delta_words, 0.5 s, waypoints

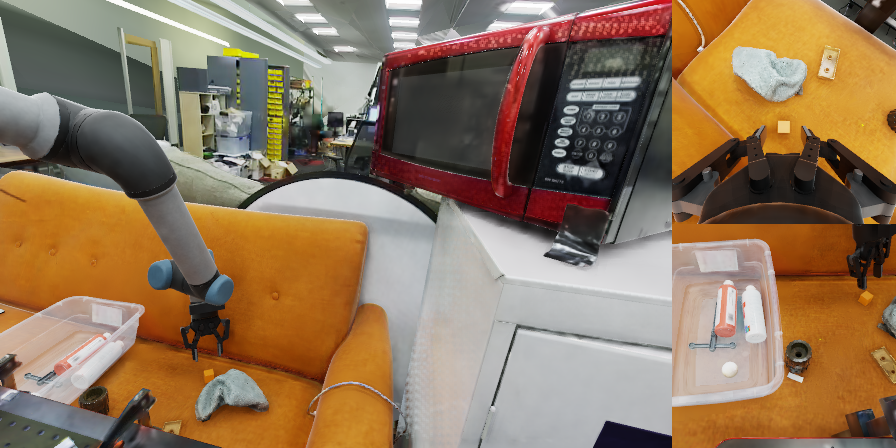R -323 714 784, 17 91 -39, -88 -4 -48, 54. Camera 788, 3 34 94, 100 -8 0

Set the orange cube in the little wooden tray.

R right 4 down 47 near 13 tipaway 0 open 1
